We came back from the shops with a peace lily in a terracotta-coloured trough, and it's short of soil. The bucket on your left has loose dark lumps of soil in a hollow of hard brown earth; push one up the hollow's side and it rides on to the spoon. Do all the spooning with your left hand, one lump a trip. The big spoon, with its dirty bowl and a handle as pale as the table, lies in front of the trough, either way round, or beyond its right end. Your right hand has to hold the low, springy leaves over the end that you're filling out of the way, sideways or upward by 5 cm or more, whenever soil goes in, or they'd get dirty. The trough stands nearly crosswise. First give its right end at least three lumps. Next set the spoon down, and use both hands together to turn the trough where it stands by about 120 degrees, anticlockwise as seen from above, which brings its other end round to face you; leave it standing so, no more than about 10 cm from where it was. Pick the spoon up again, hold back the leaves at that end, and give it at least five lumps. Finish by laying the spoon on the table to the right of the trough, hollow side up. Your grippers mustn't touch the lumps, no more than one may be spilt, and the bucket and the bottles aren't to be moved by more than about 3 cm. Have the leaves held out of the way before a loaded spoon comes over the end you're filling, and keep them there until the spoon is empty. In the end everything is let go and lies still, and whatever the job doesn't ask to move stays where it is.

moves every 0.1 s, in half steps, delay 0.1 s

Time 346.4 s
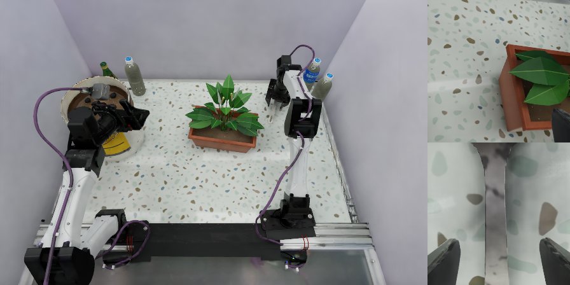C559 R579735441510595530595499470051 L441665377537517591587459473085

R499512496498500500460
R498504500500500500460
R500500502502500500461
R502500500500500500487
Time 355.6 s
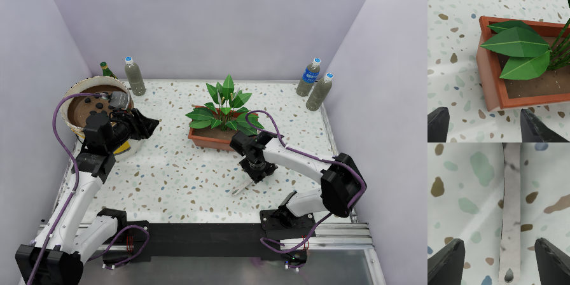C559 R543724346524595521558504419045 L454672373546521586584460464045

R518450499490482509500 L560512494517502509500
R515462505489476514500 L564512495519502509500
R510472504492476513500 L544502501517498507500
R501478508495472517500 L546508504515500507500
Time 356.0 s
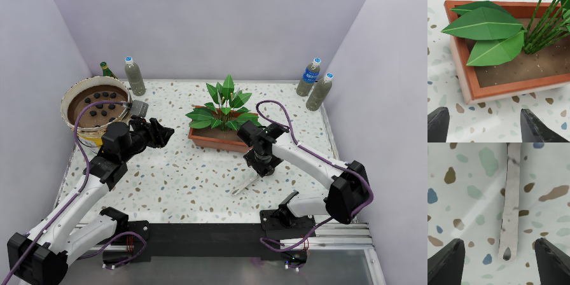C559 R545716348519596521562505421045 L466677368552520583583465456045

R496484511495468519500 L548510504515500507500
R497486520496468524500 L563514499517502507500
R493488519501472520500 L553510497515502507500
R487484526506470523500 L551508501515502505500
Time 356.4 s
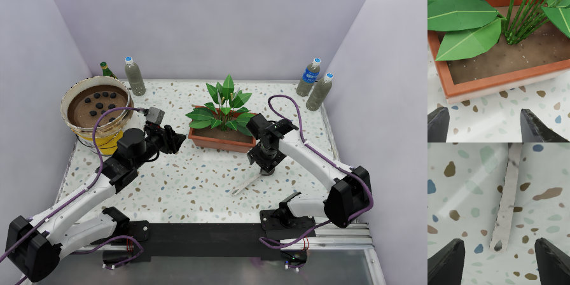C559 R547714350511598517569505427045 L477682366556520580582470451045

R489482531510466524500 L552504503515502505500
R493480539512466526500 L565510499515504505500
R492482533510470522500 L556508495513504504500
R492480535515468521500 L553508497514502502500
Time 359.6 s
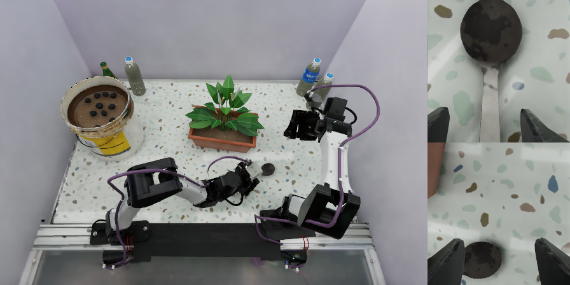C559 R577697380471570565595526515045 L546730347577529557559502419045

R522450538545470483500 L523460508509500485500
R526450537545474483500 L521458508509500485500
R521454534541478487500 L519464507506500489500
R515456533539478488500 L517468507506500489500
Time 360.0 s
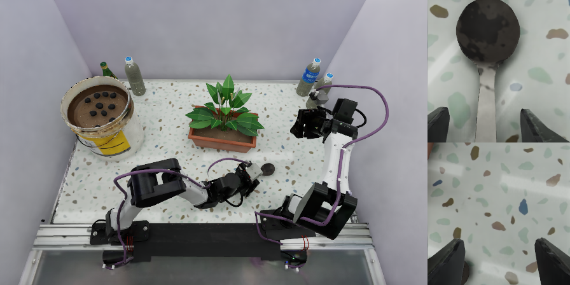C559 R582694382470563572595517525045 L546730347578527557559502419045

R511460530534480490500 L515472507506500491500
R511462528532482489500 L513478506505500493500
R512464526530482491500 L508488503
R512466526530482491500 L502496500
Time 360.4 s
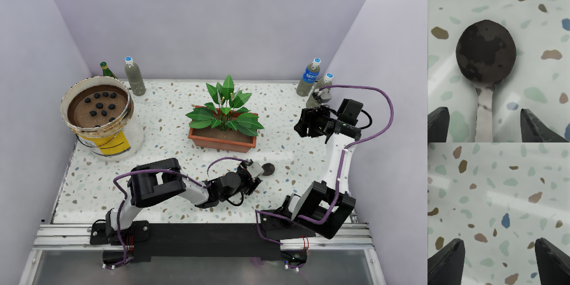C559 R585691384469558576595510531045 L549726348579522557558501419045

R512466526530484491500 L498504500
R508466526528484493500 L496508499
R502470523523486494500 L496508499
R499474518521488495500 L496508499
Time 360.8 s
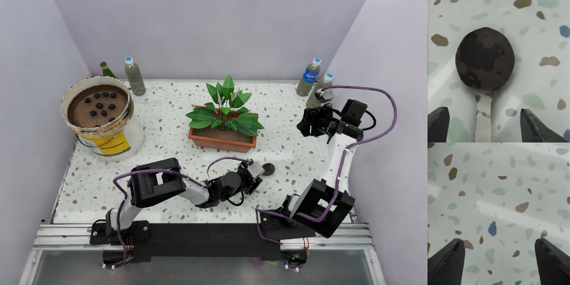C559 R587690386468554578594505535045 L549725348579521557558501419045

R497476518519490497500 L496506499
R497476516516490499500 L498506500
R497476516516492499500 L498506500
R498480512514492498500 L498506500
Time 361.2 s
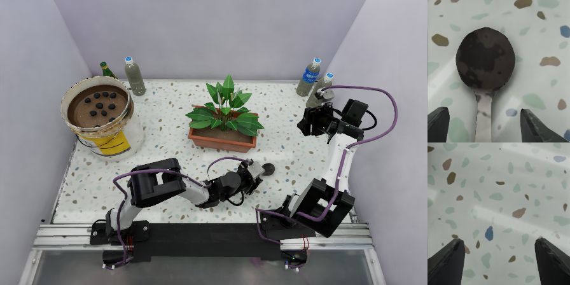C559 R587689387467552579593504537045 L549725348579521557558501419045

R498486510511494498500 L498506500
R499492506506498499500 L498506500
L498506500
L498506500
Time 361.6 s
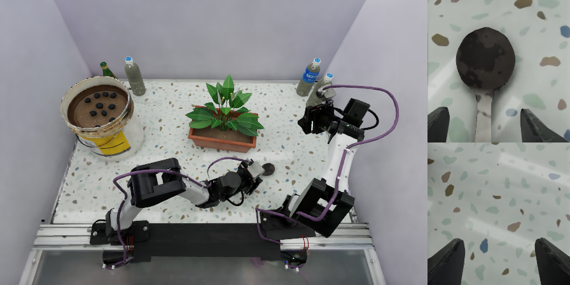C559 R587686388465548581592500540045 L549725348579521557558501419045

R499504496 L498506500
R499506496 L498506500
R499506496 L498504500
R499506496 L498504500
R499506496 L498504500
R499506496
R499506496
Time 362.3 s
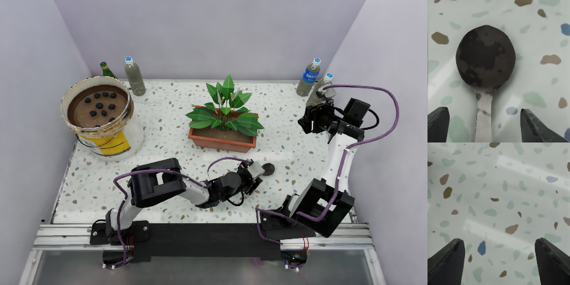C559 R587686389465547581592500540045 L549725348579521557558501419045

R499506496
R499508496
R498506498
R500506498
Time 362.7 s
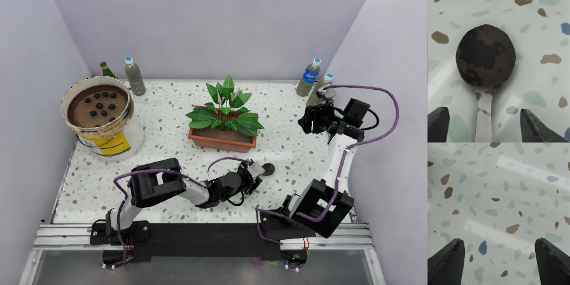C559 R587686388465547581592500539045 L549726348579521557558501419045

hold
hold
L501514504
L503522505
L505528507
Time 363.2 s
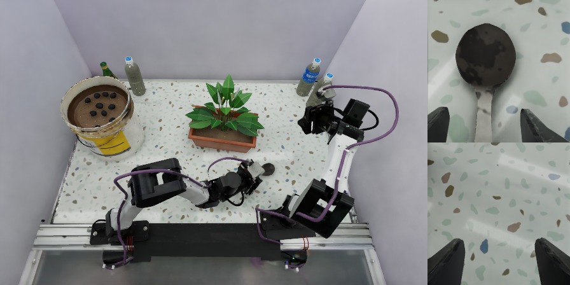C559 R587686388465547581592501539045 L549727348579522557558502419045

L509512506
L513496506501502492500
L517484507502504488500
L519486509502504488500
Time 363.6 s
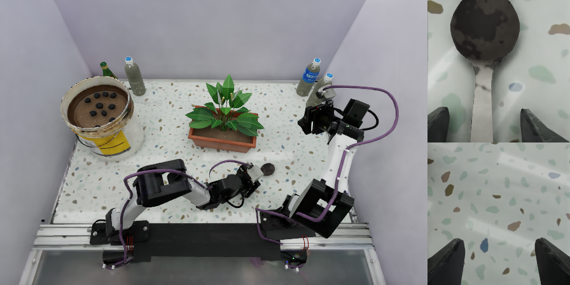C559 R587686388466548581592501539045 L548733348578526557558503419045

L519492509502504488500
L516498511502504490500
L514498511501504492500
L510498510
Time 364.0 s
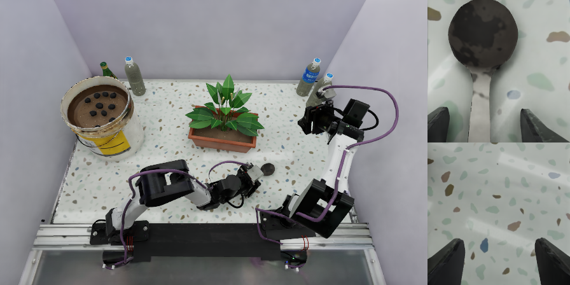C559 R587686388466548581592501539045 L549733348579523557558502419045

L507498507
L507498507
L507498507
L507498507
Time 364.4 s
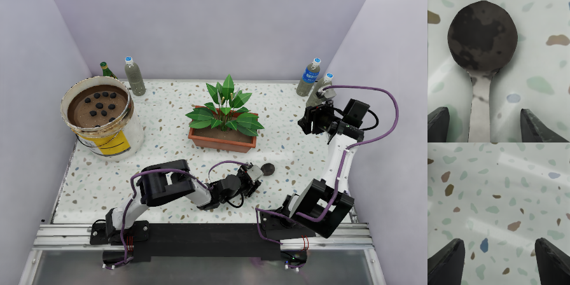C559 R587686388466548581592501539045 L550733349579522557558501418045

L505498505
L504498503500500500460
L502498502500500500460
L500500502500500500467
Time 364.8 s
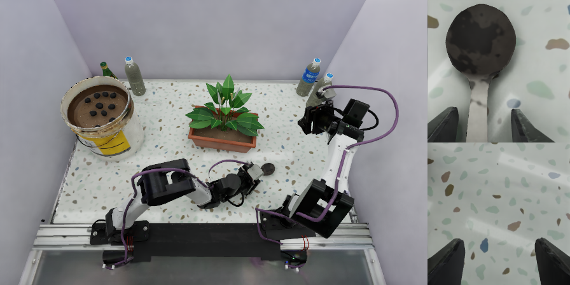C559 R587686388466548581592501539045 L550733349580522556557501418023

L500500500500500500489
L500500500500500502488
L498500502500498500488
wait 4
R475504490502486502460 L500474500
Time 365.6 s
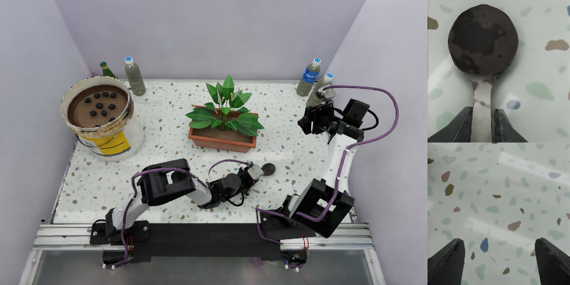C559 R587687388466548581592501539045 L550733349580522556557501418012

R453508478504472503460 L500446500
R436512471503462505468 L496418499
R425516465503456507500 L492390497
R423516463503456507500 L492366499503498494490
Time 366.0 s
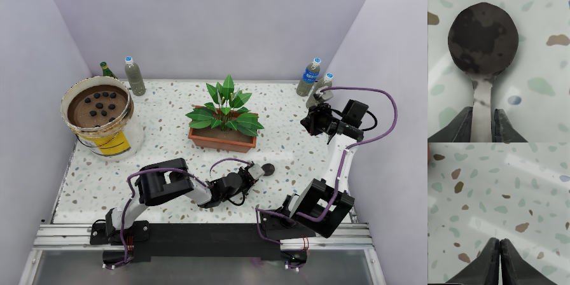C559 R583687387459547578589501546000 L549733349579526555557502418012

R424514461505456507500 L484350497504496489490
R426514461505458507500 L473350493504492487490
R426512461507458509500 L461358491504490489490
R441508468505466507500 L465392492502490490490
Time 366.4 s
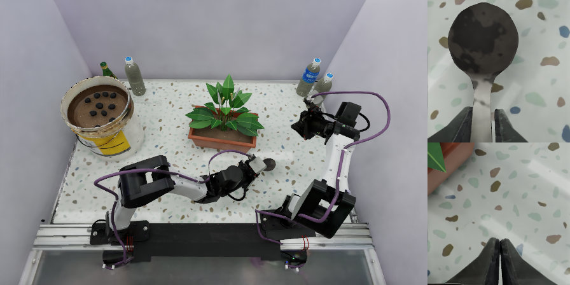C559 R574690383445546569579502562000 L547718349579527556557503418012

R441508466505466509500 L448414485501488492490
R437508465505466509500 L434430481499486496490
R429512462505462509500 L417434474499484496490
R443510466503468509500 L439430479499486492490
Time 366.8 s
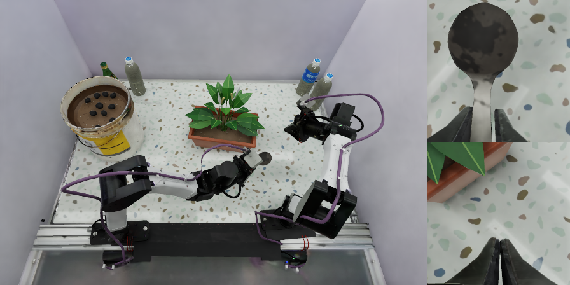C559 R567691380435544562569501572000 L540708348575527560561504421012

R445510466502468511500 L439422479500486486490
R443510464502468511500 L433428478500484488490
R433512462502462513500 L415436475497482491490
R445510466500470510500 L433444478497484491490
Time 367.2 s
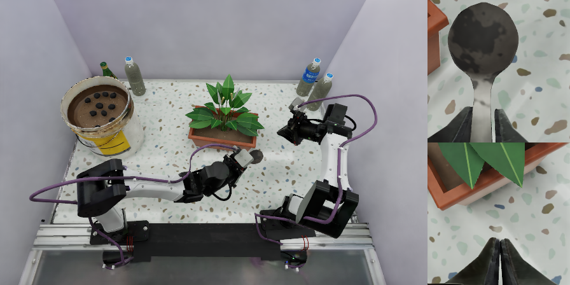C559 R560692377426543553558500581000 L531701346572528564565504424012

R447510467500470512500 L434438481498484489490
R445512464500468512500 L428444482498482489490
R434514458500462512500 L413450475497482493490
R448512463498470512500 L428456480499484494490
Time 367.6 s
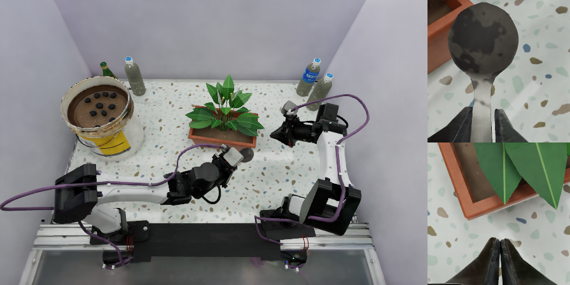C559 R554693374419541542546499589000 L522694343569528567569503428012

R445512464498472512500 L428450482499484492490
R443512466500470512500 L426456483499482494490
R433518464498466514500 L412460479496480497490
R448512473500472512500 L430466482497484495490
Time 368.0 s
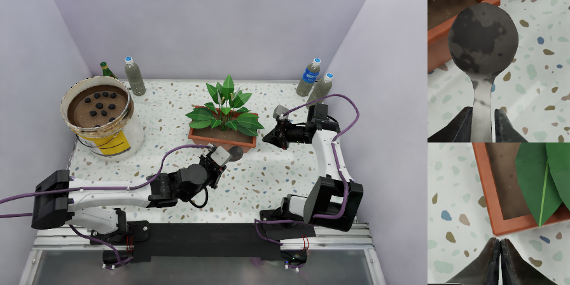C559 R546696371414540530533500595000 L512687340565527571573503432012

R455518488500478512500 L426464483497482493490
R457522501502482513500 L423466485499480496490
R448530507502480513500 L412460481498480498490
R457522505500484510500 L429462486499482496490
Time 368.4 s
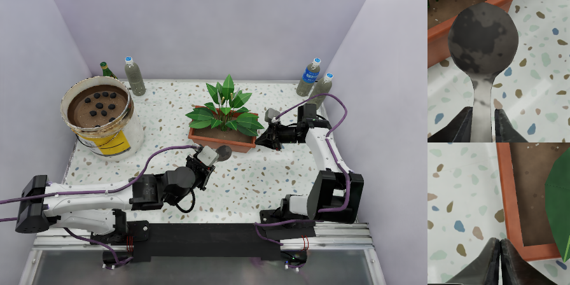C559 R540700369410539520522500598000 L502682337561528574577503436012

R471518517500492510500 L427456490499480494490
R481516527500496510500 L425450489499480494490
R482524531498496510500 L415440486499478492490
R484520520496496510500 L433442491500482488490
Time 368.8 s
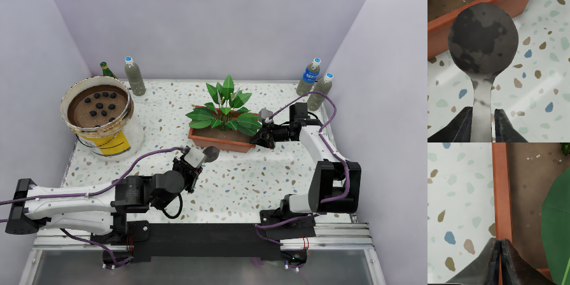C559 R536704373409538516517500598000 L492679335555531577580505440012

R493508519499496508500 L427440498500480490490
R503498521501496508500 L420448503497478493490
R509498528501496508500 L411448501496478497490
R514492535503494509500 L401440509495476495490
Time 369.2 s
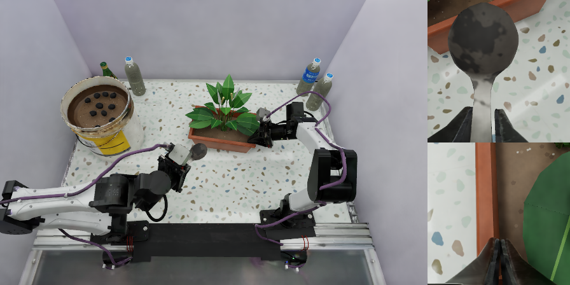C559 R536708377409539515517502599000 L483672333551531580584504445012

R518486536503494509500 L397442519495476495490
R519482532503494509500 L398448525494478497490
R515480529503494509500 L400458538492480501490
R513480529502494511500 L410462541489486502490
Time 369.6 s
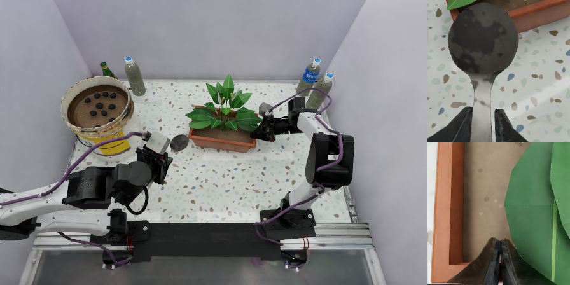C559 R539709384409539514515502599000 L469663336543533584589501455012

R513480531502494511500 L422464541487492502490
R509482520502496511500 L454472523491502503490
R506484521503496509500 L468474523492510501490
R506484523501496506500 L475474530492512501490
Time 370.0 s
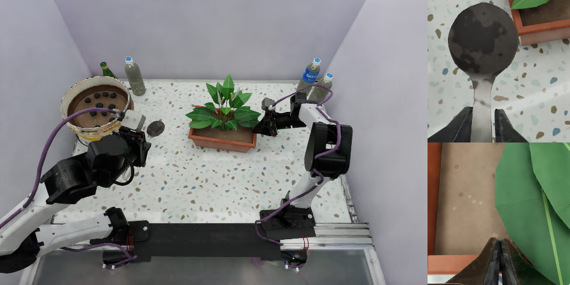C559 R541709388408537512513501599000 L455659344531538587594499467012

R508484536501496506500 L465468551492508501490
R507486530501498506500 L479466539496510499490
R506486525501498506500 L490464537496518499490
R504486525 L489464539496520499490
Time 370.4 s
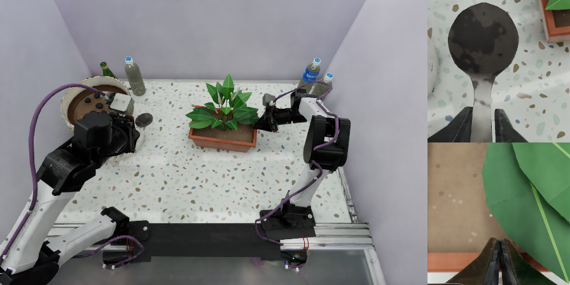C559 R542709393408537510511501599000 L446658353524546585596499473012

R504486533 L475458553496514499490
R504486527 L481458541502512498490
R504488515 L487460540500514498490
R501488504 L485462542500514500490
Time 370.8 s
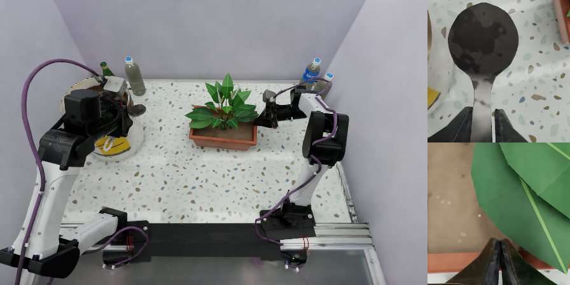C559 R543709398407536510511501599000 L440656362523553582597498474012

R502488500 L470450556500510500490
R502488500 L474456548504506501490
R502488500 L478464547500508502490
R500488502 L476466545498508502490
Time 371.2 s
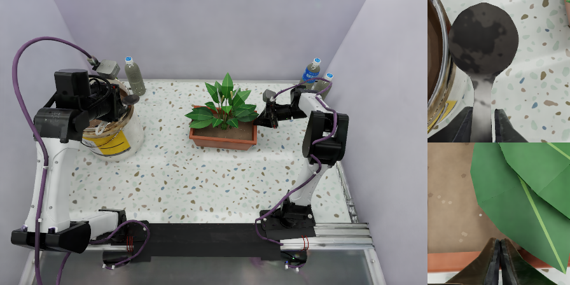C559 R543709398407536510511501599000 L434652371522557579597497475012

R500490502 L464456555498506502490
R498492502 L470464546
R496494499 L477472539498506502490
R496494499 L483474530498506502490
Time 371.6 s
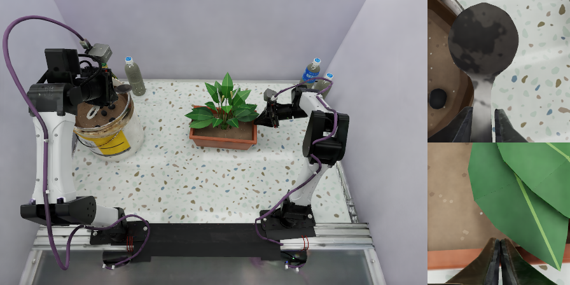C559 R543708398407536510511501599000 L427649380520561576597497477012

R496494499 L482464531500506502490
R498496500 L482470531502504502490
L489480518
L494482511500504500490
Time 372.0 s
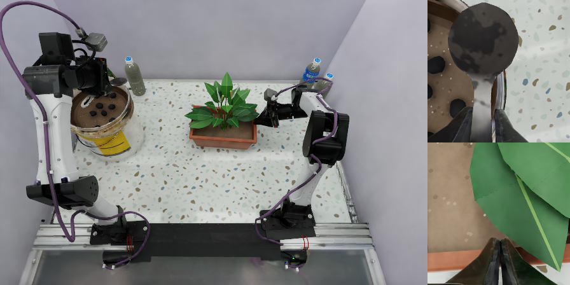C559 R543707398407535510511501599000 L422647386519564574598497478012

L497478508
L498474510504504501490
L498478510504504501490
L499480508
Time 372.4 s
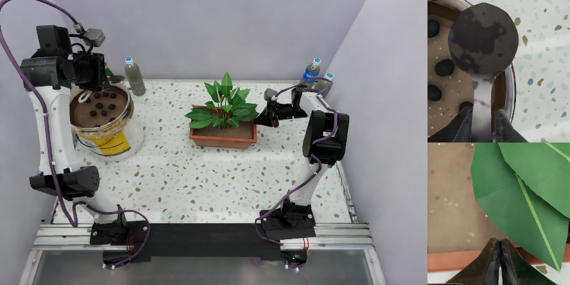C559 R543707398407534510511501599000 L420646389518566573598497479012

L496482510
L497482508504504501490
L501482504504504499490
L506482501506506499490
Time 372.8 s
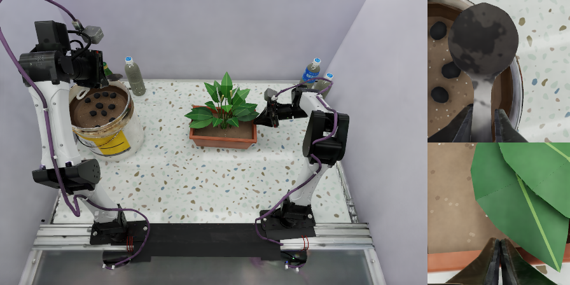C559 R543707398407534510511501599000 L418645391517567572598497479012

L509484497506506499490
L509484495506506499490
L509482495506506499490
L511482498508506499490
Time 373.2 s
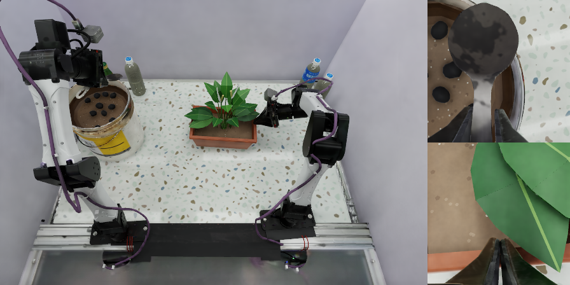C559 R543707398407534510511501599000 L418646391517568571598497479012

L508482499508504499490
L506488501506504499490
L504488501506502499490
L504488501
